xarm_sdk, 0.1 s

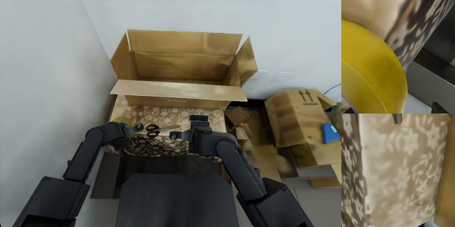R 433 -70 117, 54 0 -84, 84 -2 54, 94. L 428 256 27, 21 11 -97, -87 -44 -24, 55. Base. Camera 214 26 653, 49 1 -87, 1 -100 -1
right.set_servo_cartesian([433.4, -69.8, 117.4, 147.0, -0.8, 89.1])
right.set_gripper_position(799)
left.set_servo_cartesian([427.7, 255.8, 27.5, -166.3, 0.5, -63.2])
left.set_gripper_position(466)
base.move(0.0, 0.0, 0.0)

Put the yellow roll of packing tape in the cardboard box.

right.set_servo_cartesian([433.5, -69.9, 117.4, 146.9, -0.7, 89.1])
right.set_gripper_position(806)
left.set_servo_cartesian([428.5, 256.4, 25.2, -166.6, 0.4, -63.1])
left.set_gripper_position(318)
